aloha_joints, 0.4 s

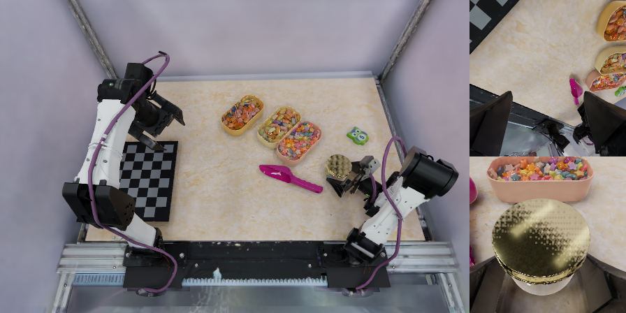R joints -37 115 11 80 -79 -25, 283 -311 27, 72 69 -9, 69 -72 2, 85. L joints -5 90 100 -83 3 -60, 304 240 248, 27 -9 -96, 77 -58 27, 86. Camera -171 20 953, 49 3 -87, 1 -100 -4
[-0.090, 1.577, 1.744, -1.445, 0.057, -1.048, 1.00, -0.646, 2.014, 0.199, 1.389, -1.373, -0.442, 0.99]

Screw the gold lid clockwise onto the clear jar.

[-0.090, 1.577, 1.744, -1.445, 0.057, -1.048, 1.00, -0.709, 2.061, 0.154, 1.498, -1.411, -0.396, 1.00]
